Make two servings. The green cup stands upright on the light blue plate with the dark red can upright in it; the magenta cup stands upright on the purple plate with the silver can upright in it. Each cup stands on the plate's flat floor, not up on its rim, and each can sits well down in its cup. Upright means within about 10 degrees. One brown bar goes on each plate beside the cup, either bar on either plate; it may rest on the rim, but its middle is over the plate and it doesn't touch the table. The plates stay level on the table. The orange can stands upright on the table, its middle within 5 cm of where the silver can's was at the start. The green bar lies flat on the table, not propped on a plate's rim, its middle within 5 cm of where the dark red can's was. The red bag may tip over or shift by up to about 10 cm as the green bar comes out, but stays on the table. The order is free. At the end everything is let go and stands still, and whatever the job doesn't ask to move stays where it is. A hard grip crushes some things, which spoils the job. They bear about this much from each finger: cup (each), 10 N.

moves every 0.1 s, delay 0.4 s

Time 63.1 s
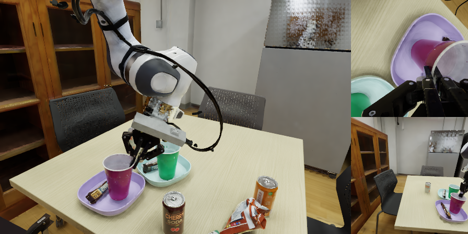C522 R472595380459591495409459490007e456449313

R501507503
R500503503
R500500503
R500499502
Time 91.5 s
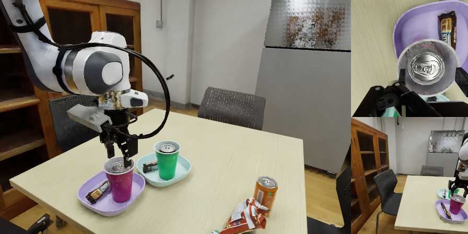C522 R462592380500600499420501561073e438441307

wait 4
R501487497500501500500
R503474496500503500500
R517469485499513502500
R530469473497523503500
R548483459496536505489
R560499449495545506489
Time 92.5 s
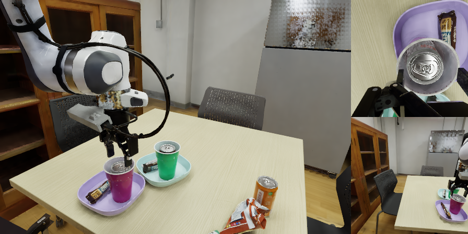C522 R463591380501600500421500561075e437440305

R565512443496551507492
R566519443496553509500
R565522445497554510500
R565524449498554510500
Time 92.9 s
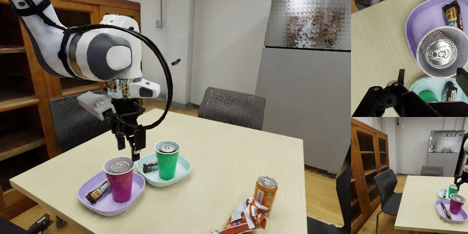C522 R473584374499600499437500578068e435439299

R568524453499554510500
R570524455500554510500
R572525456501554510500
R572526457502553510500
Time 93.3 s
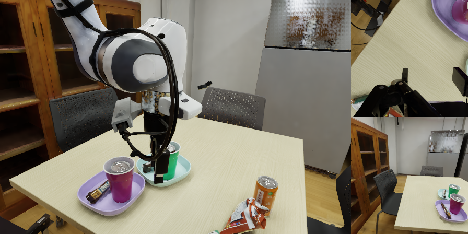C522 R494587356493600500486499599064e441439297

R568526460503550510500
R563525464504546509500
R551530473504537508500
R540535481503529507500
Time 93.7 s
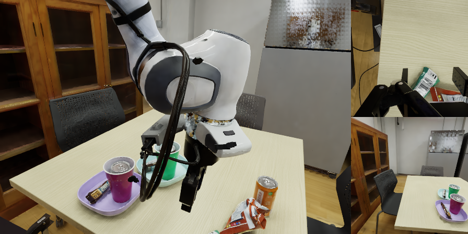C522 R517592338488599509547498588064e452443298

R524537492502519506500
R514537499502511505500
R508529504501506503500
R506520506501503502500
